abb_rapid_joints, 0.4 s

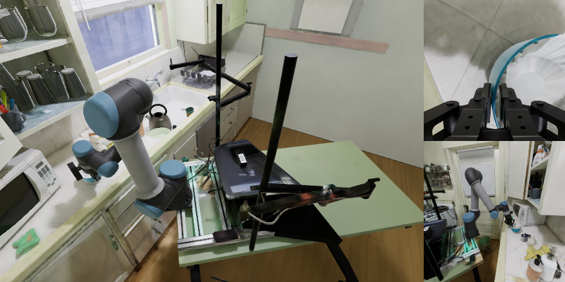R joints -216 -81 141 -169 -97 -72, 419 -169 62, 19 -28 -94, 54 -77 34, 8. Camera -62 674 954, -13 -75 -65, -99 17 0
MoveAbsJ [-215.5,-80.7,140.7,-169.0,-96.6,-71.7], vmax, fine, tool0;
g_MoveTo 7.9;

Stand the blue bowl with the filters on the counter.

MoveAbsJ [-215.5,-77.4,141.4,-172.9,-96.6,-71.7], vmax, fine, tool0;
g_MoveTo 0.2;
